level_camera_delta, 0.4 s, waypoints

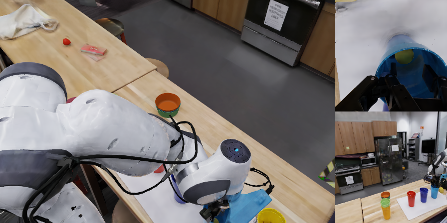R 151 842 364, 0 100 1, -78 1 -63, 45. Camera 972, 0 72 69, 100 0 0

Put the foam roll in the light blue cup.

R503430500500501501499
